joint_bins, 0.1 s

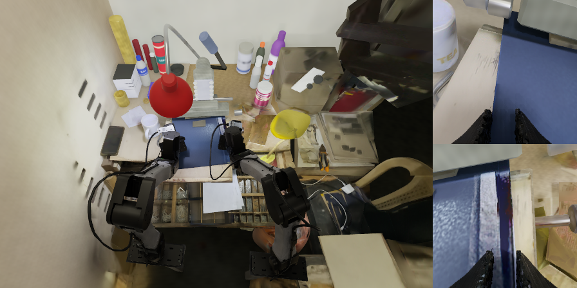R joints 28 113 70 10 10 21, 496 1 14, 82 23 -53, 13 -97 -22, 20. L joints -4 96 46 18 -14 -21, 457 233 15, 85 17 -50, 30 -94 19, 21. Camera -92 11 854, 54 3 -84, 9 -100 2

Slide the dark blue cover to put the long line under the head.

128 127 126 128 129 129 54 128 129 129 128 129 129 54
